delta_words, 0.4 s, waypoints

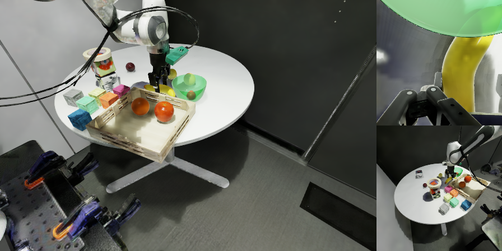R -127 455 747, -3 100 -2, -43 -3 -90, 65. Camera 490, -1 68 73, 100 1 0

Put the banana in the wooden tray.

R right 5 down 22 away 7 tipaway 1 cw 1 tipright 2 close 1
